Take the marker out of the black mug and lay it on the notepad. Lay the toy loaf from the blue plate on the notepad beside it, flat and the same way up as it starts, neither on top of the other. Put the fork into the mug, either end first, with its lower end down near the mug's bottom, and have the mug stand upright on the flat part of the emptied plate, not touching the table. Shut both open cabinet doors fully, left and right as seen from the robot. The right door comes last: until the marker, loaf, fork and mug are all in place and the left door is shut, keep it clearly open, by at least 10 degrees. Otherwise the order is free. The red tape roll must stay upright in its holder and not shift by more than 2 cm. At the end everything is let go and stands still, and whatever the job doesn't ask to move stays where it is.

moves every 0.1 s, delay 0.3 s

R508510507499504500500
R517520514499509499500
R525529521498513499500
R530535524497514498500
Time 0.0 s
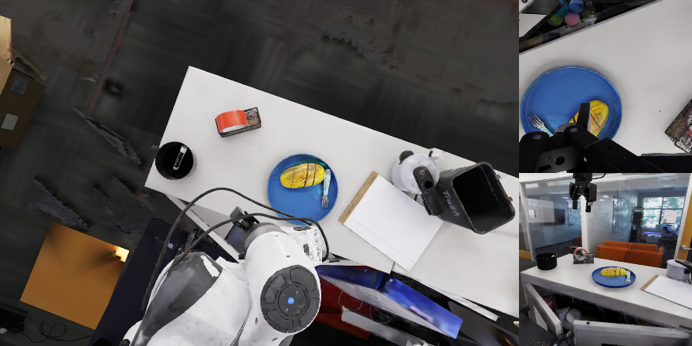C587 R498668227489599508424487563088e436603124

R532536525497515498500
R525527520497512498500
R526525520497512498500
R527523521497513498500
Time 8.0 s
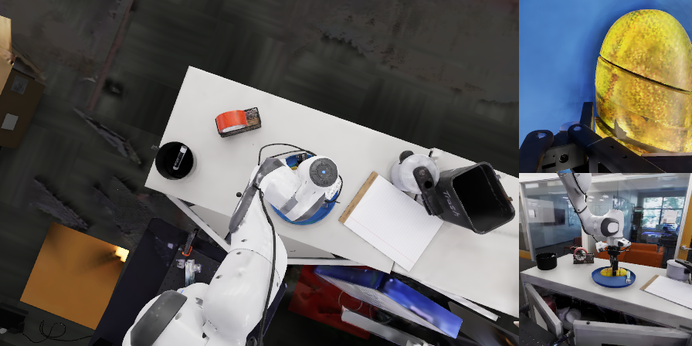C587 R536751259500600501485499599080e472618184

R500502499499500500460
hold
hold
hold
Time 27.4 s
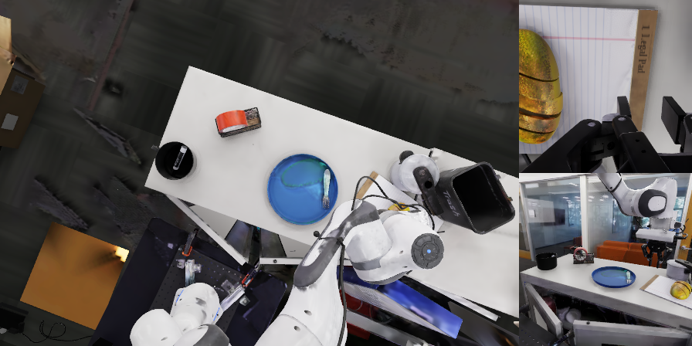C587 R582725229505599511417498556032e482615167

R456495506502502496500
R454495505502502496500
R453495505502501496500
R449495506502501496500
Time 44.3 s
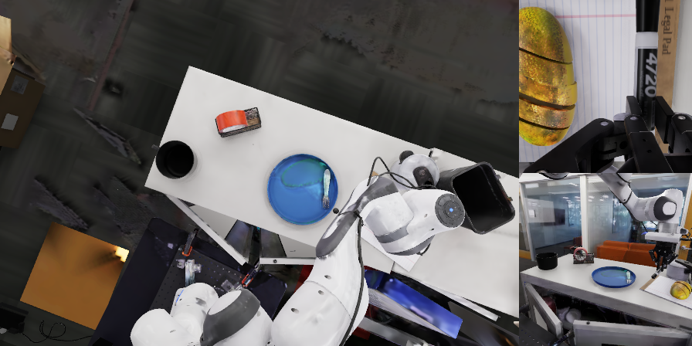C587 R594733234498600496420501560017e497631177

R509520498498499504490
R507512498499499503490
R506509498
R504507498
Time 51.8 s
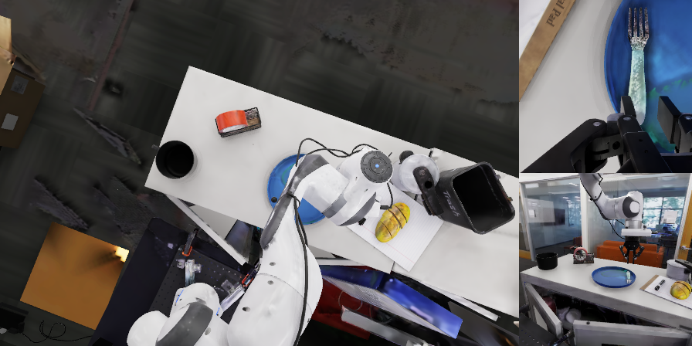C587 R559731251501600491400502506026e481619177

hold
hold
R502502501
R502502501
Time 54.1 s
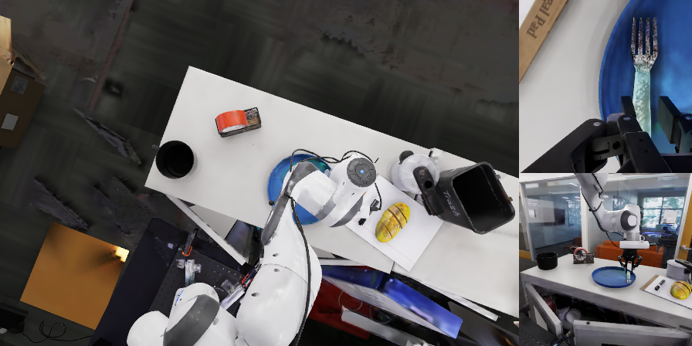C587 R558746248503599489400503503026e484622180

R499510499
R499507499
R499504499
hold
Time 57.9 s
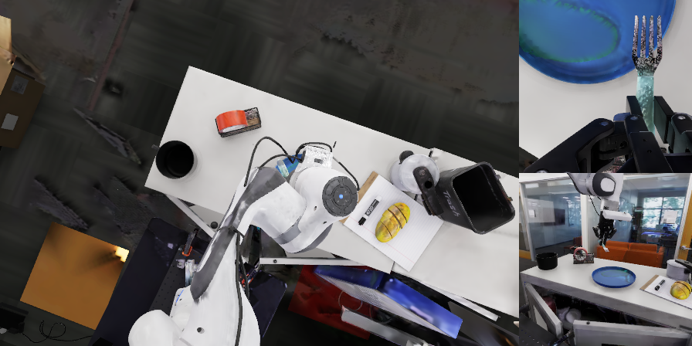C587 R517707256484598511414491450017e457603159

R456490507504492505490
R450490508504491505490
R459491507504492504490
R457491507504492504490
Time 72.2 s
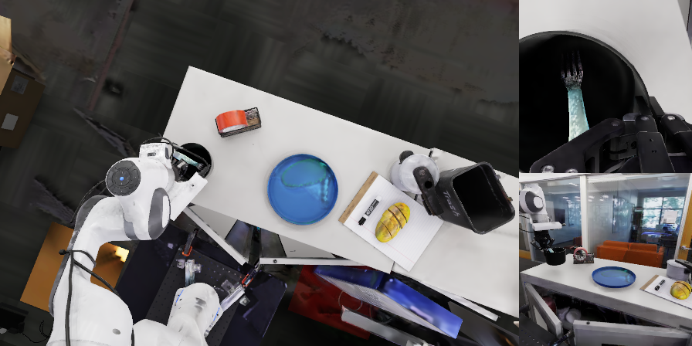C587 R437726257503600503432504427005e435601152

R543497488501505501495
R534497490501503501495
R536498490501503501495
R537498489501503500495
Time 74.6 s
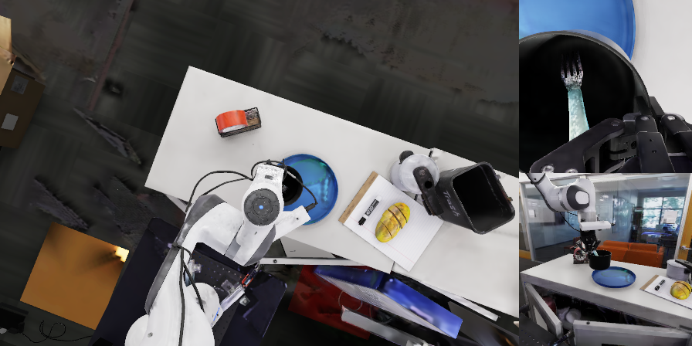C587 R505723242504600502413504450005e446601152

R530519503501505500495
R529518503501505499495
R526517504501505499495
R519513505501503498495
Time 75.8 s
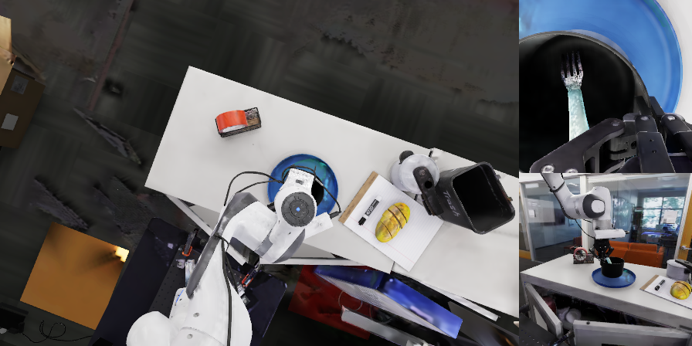C587 R520731239503600501408503460005e456603159

R506508504
R506506504
R506506504
R506506504
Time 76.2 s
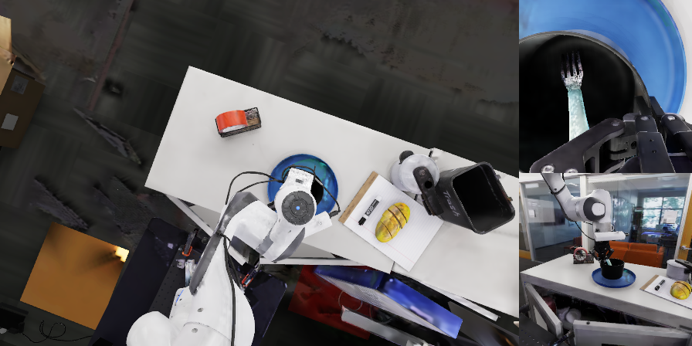C587 R520733240502600501408502460005e458603160

R504506503
R502505502
R501503501
hold
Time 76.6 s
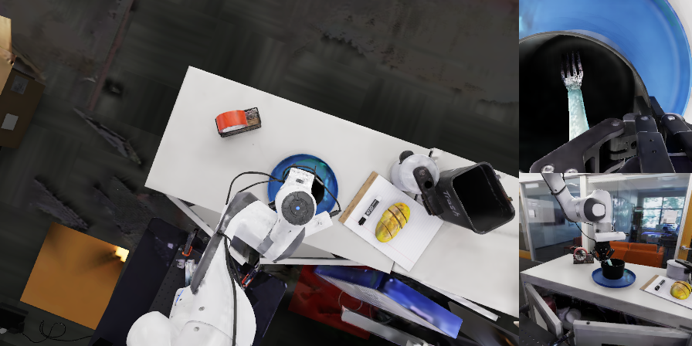C587 R521734240504600501408504460005e458604160

hold
R499498500
R499498500
R499498500
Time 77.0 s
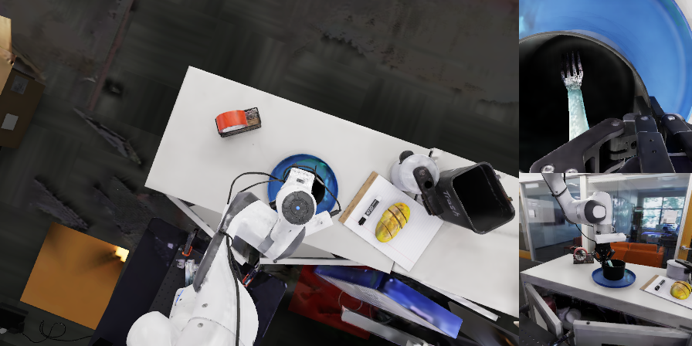C587 R522735241504600502408505460005e459604161

R499498500
R499498500
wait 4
R499499499500501500528
R499499499500501500528
R499500499500501500526
R499501499500500501516
R499502498499500501506
R498502498
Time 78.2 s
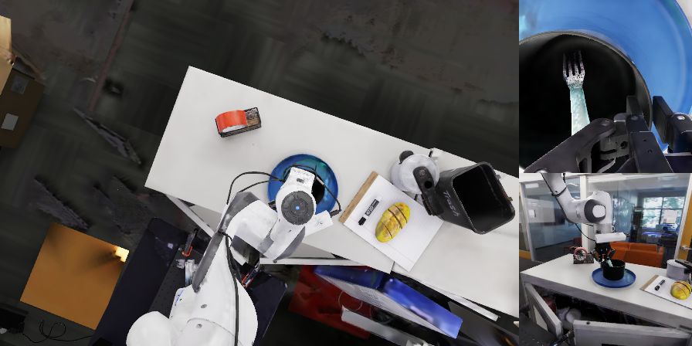C587 R522734241505600502408505461021e459604161

R498502498
R498502498
R498502499
R499502499
hold
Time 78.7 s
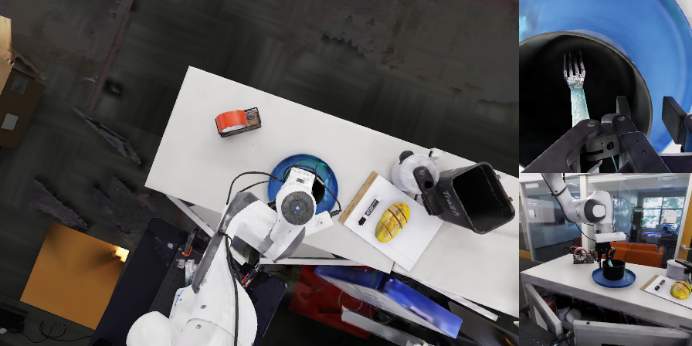C587 R522734241505600502408505461033e459604161

hold
R500487501
R500473501
R487456498501505497500
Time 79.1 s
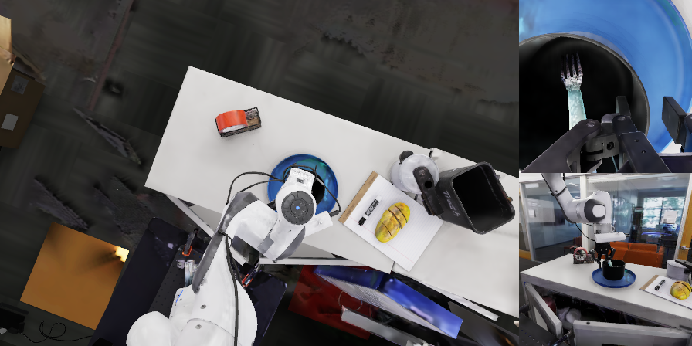C587 R522734240504600501408504461033e458604160

R474443495502511494500
R460451491502512494500
R451463485501510494500
R448477480501509494500
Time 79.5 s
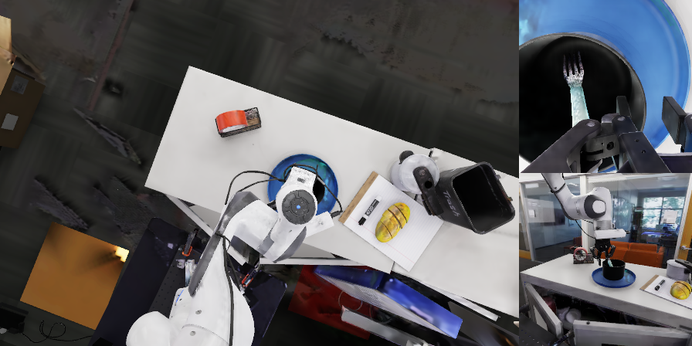C587 R521729241505600501407505463033e456603158

R462488481500507495500
R463494481500506496467
R463496481500506496467
R457496482501506496471
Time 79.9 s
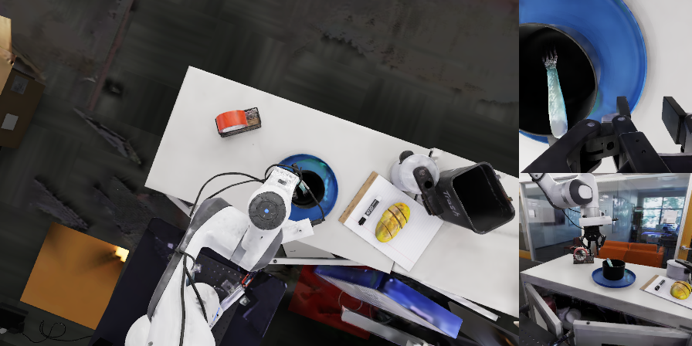C587 R508717240509600501404509472033e444601149

R465496485501504496481
R463496485501505496492
R461497484501506496500
R455498483501507496500
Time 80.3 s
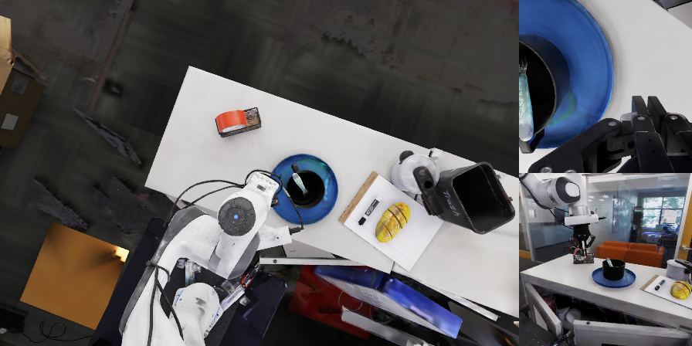C587 R497717236512599500403512477004e436601142

R464498485502505497500
R464499485502505497500
R463500484502506496500
R458502483501507496500
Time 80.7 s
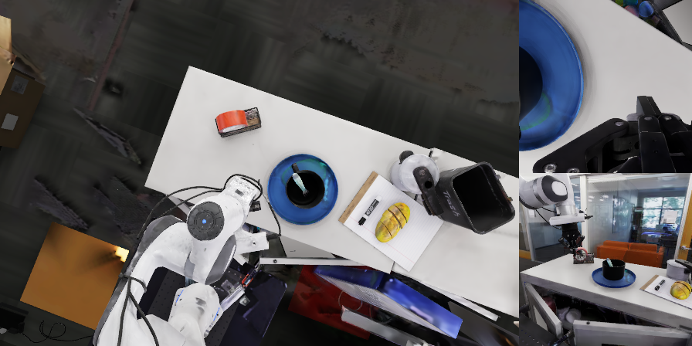C587 R485717233515599499403514481000e430602136

R466501486501506496500
R465502486501506496500
R464504485502507496500
R459507484502508495500
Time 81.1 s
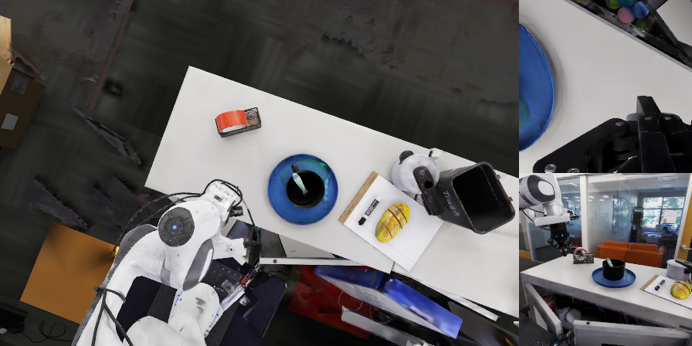C587 R474718230517599498402517486000e425603129

R468505487502506496500
R468507486501507495500
R468509486501508495500
R463513486501509495500
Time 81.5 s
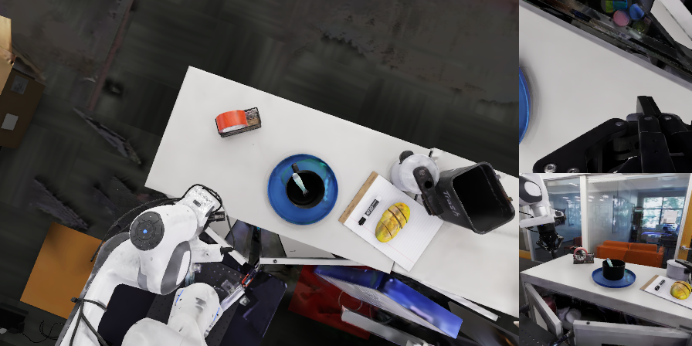C587 R462719227520598497402519492000e421606123

R471511489501507496500
R471514488502507495500
R470517488502508495500
R466521487501509495500
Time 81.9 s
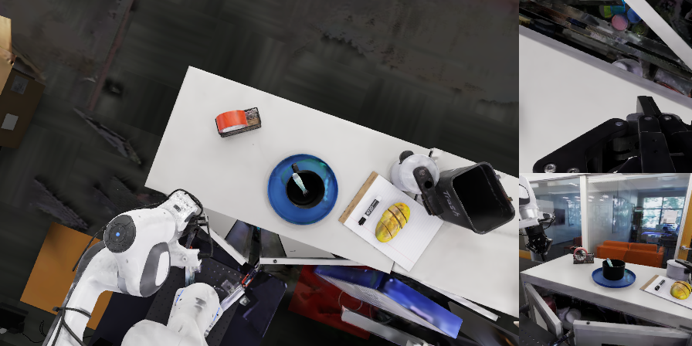C587 R451722224523597496403523498000e418607120

R473517490501507496500
R474522492501508496500
R474528493501509496500
R470535493501511496500
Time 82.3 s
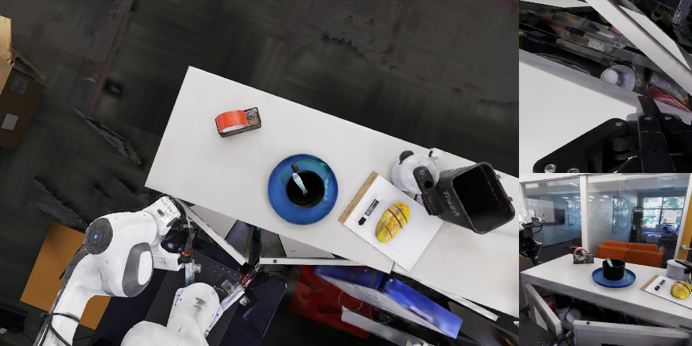C587 R441727221527596494404527505000e417608118

R476530496501508497500
R480534499501508497500
R482538501501509497500
R482544502501511497500
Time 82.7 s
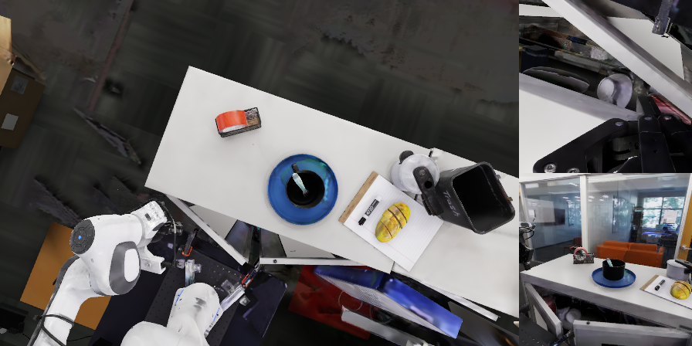C587 R433734218532594492406533512000e416608121

R484536503501508498500
R484538505500508499500
R485541506500508500500
R485547506500509499500
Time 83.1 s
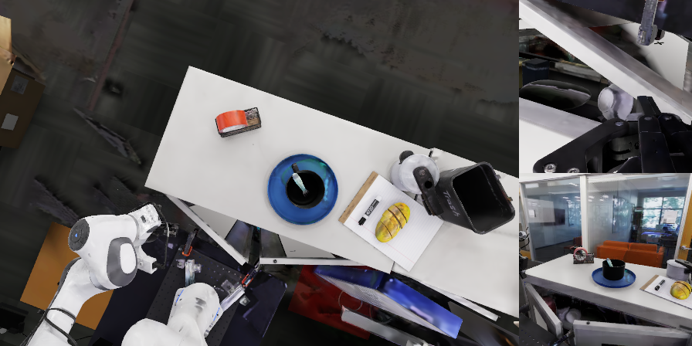C587 R429744215537593490410538521000e414607130

R484537506500508503500e507501559
R483538507501506504500e486510546
R486540510502505503500
R491533508502503501500
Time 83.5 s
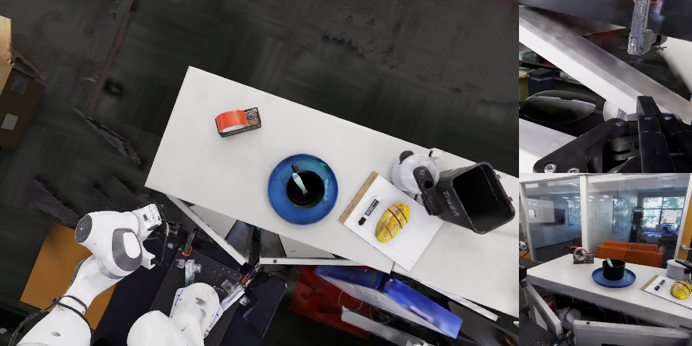C587 R428757214541590486414543528000e414606148

R500530510
R505528513502499498500
R508522518503498498500
R510516520505498498500
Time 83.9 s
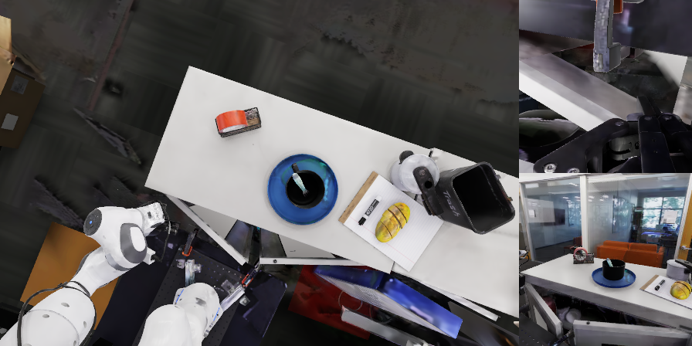C587 R424766214537592484414540533000e410609158

R510510522505498498500
R509507522505498499500
R508505521505498500500
R508504522505498500500
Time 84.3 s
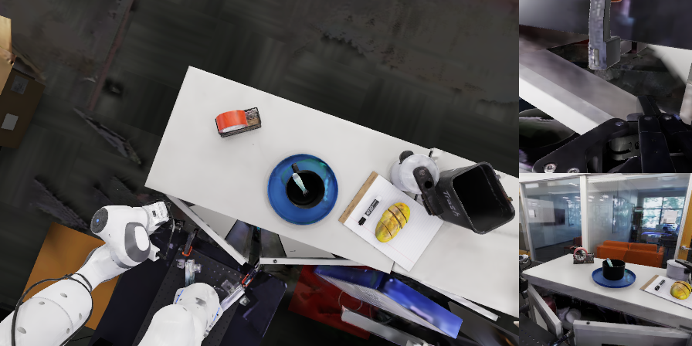C587 R427771216539591486415541534000e403613160

R508504524505498500500
R509504527506498499500
R512504533508498498500e480516508
R513504536508498498500
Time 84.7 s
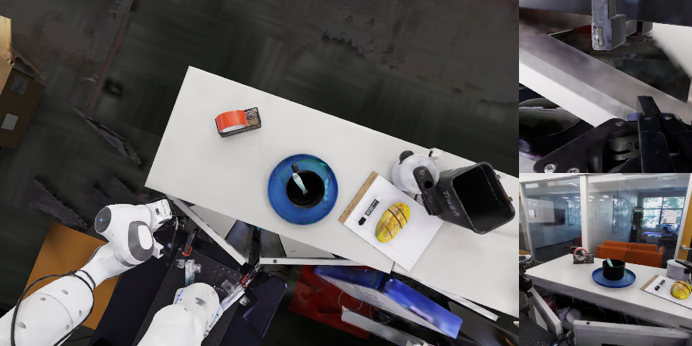C587 R430771219540591490416541535000e401615161

R511503532507498498500
R510503531506497498500
R508503529506497498500
R507503527506498499500
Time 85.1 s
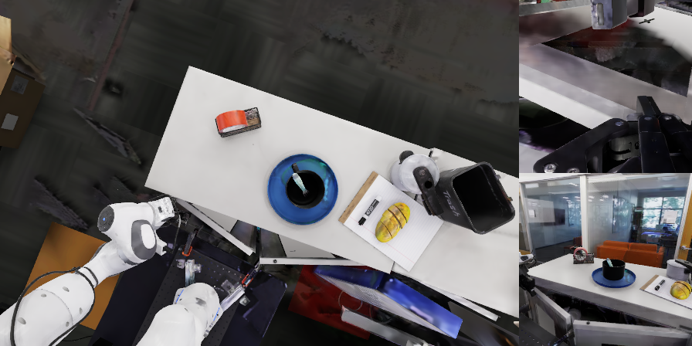C587 R433772224542591494417541537000e398616162

R505503523505498499500
R504503521504498499500
R504503520504498499500
R504503520504498500500
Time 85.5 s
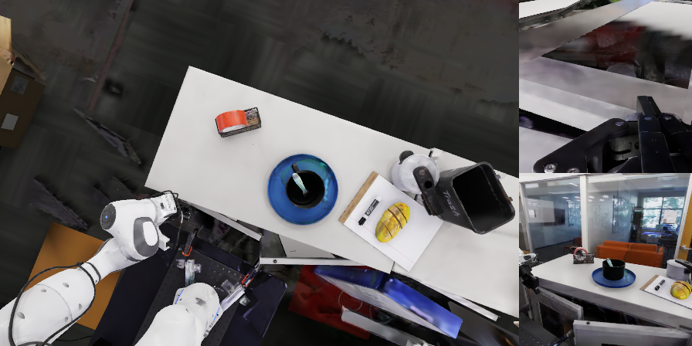C587 R435772229544590498417541539000e396619164

R504503520504498500500
R504503520504498500500
R503503517503498500500
R501504515503498500500
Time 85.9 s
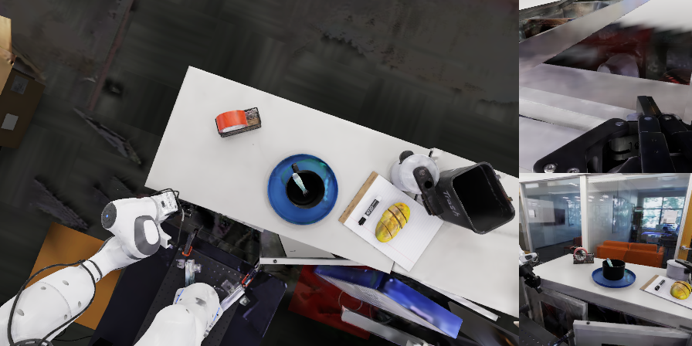C587 R437772231545589501418541539000e394620164

R500504513
R500504512
R500503512
R499503512
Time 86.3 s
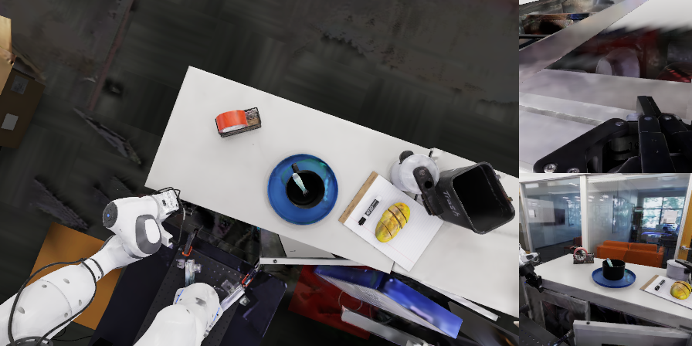C587 R438772233545589502418541540000e393621165

R500503512
R500501512
R500500512
R501499512
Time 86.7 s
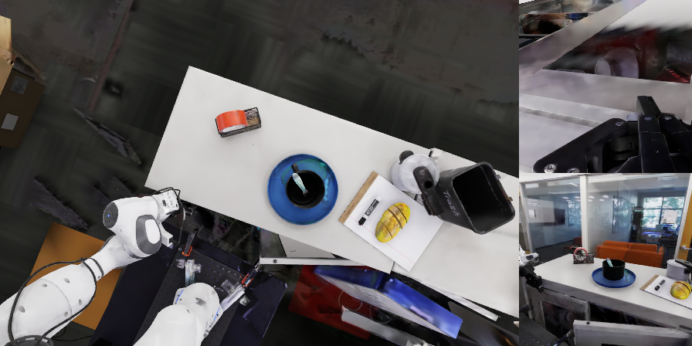C587 R437772233545589502418540540000e393621165

R501499512
R501498512
R501498512
R498494498
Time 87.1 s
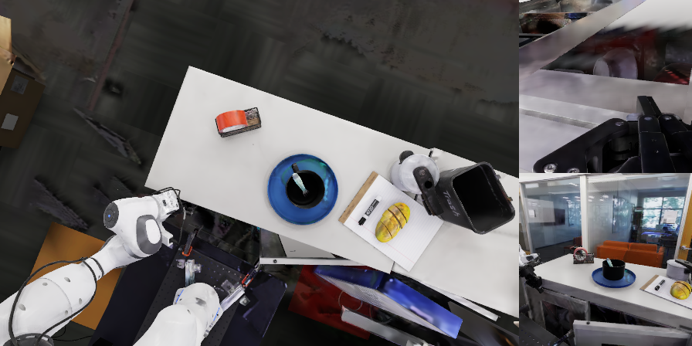C587 R437773233545589502417540539000e393622165

R495489484
R500470473
R505453462
R514442459495501506500
R500500500500500500500
R500500500
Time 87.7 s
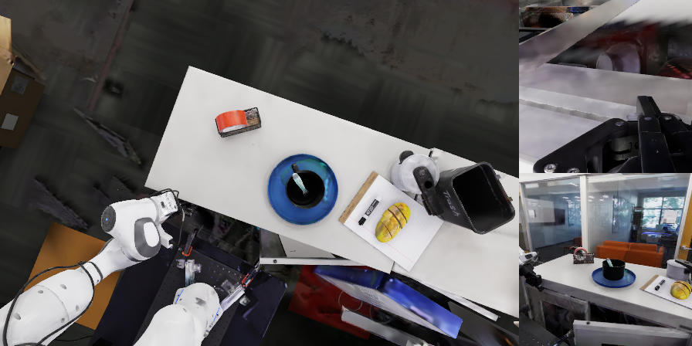C587 R437770233546589506417540539000e392621162

R497507501
R497506501
R498505501
R499502500
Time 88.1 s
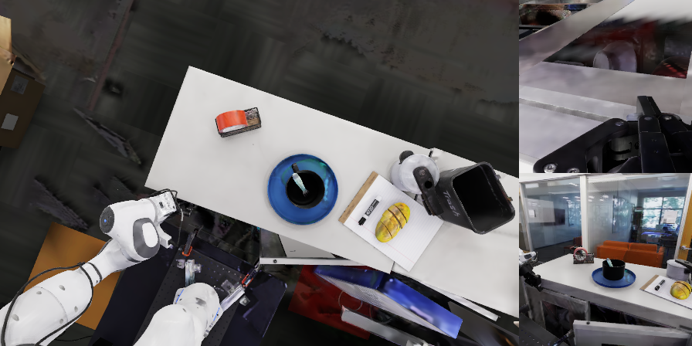C587 R436771234546589506417540538000e391621161

hold
hold
hold
R498500495
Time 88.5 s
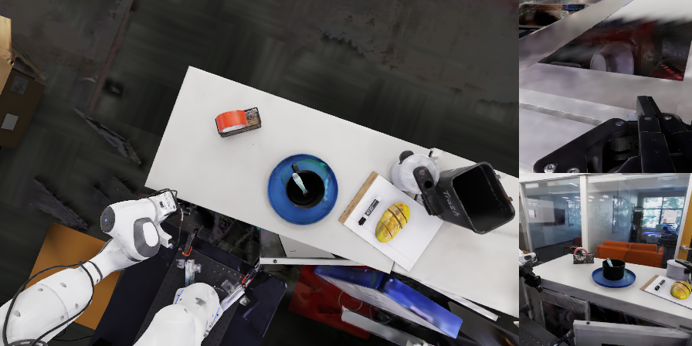C587 R436772234545589506416540538000e391622163

R496500489
R494500484
R492500478
R491498472
R493495467
R498483466
R502472465
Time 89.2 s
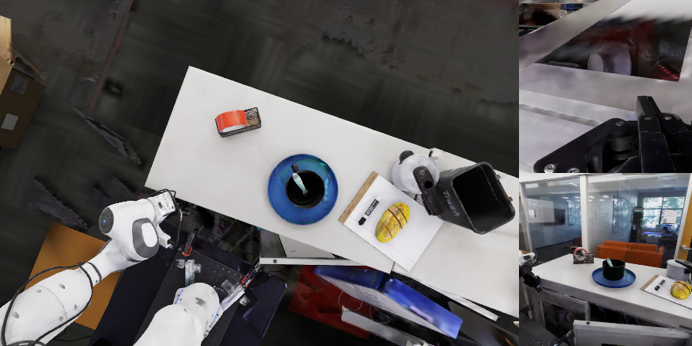C587 R434772233545589507416540538000e391622161

R506463466496503503500
R508460464493503505500
R512461463488502509500
R516465462485501511500
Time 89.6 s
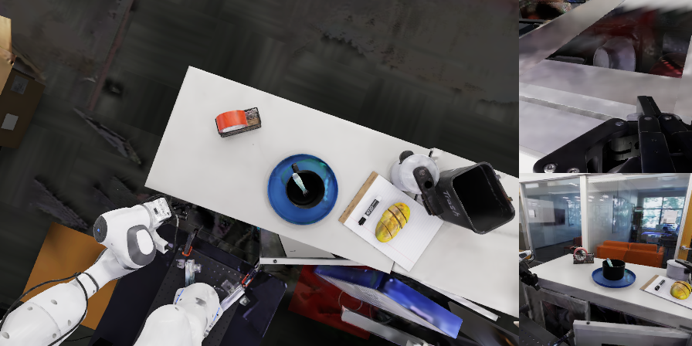C587 R435765232547587511417540539000e391620152

R524473460482501513500
R529479460481501514500
R536492460481501514500
R539502462481501514500
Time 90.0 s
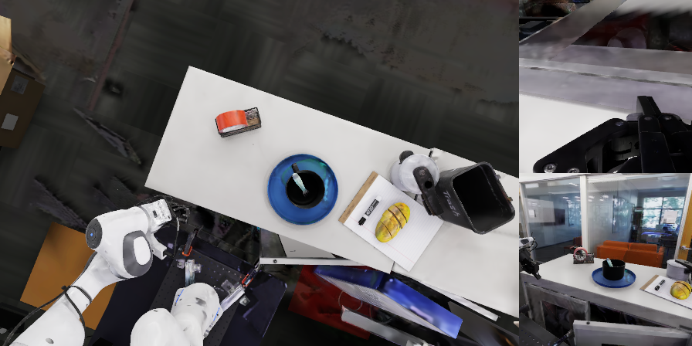C587 R439748231542590509415536539000e401612139

R539509462482500513500
R538515462482500513500
R539518463482501513500
R538520465482501513500
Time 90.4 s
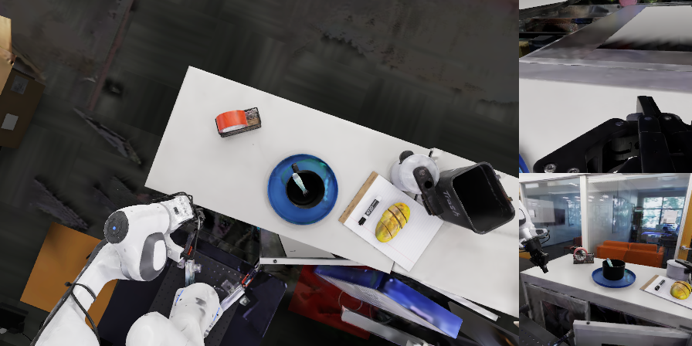C587 R451739229532595500412530537000e410607136

R538519466482500514500
R536519467482500514500
R534519467482500515500
R532520467486500514500
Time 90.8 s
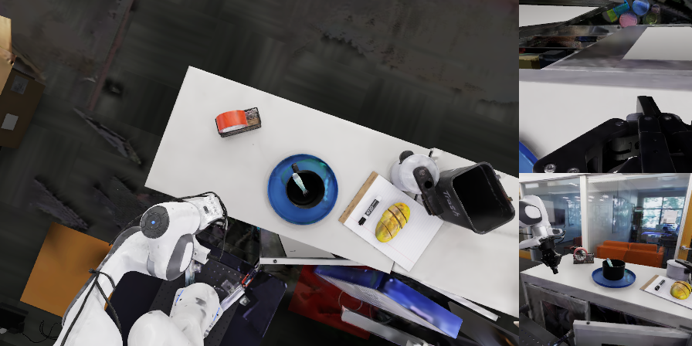C587 R466739225524597492410525535000e416605141

R532520467489500513500
R531520466492499512500
R519519469493499509500
R519520469495499509500
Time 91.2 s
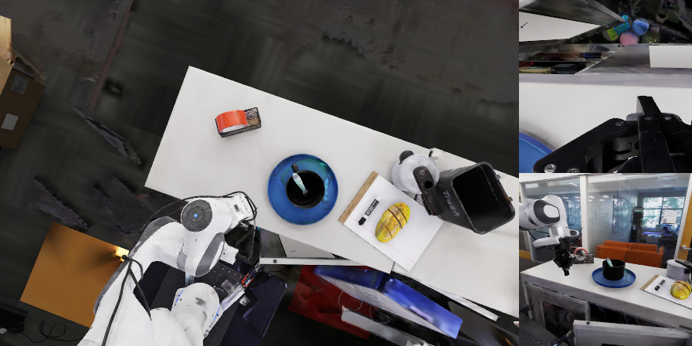C587 R481739221515598485408519534000e425602148

R521520469496498508500
R526521466497498509500
R519521469496499508500
R519523469497499509500
